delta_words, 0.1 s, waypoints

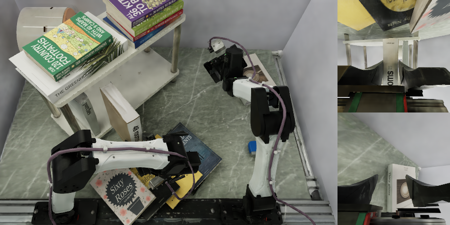R 275 874 761, 0 45 89, 80 -53 27, 86. L -78 799 373, -44 70 57, -80 -1 -60, 39. Camera 957, 3 86 52, 100 -4 0

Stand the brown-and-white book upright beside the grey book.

R left 1 down 1 tipaway 0 open 1 L left 27 away 56 tipaway 2 ccw 7 tipleft 1 close 11
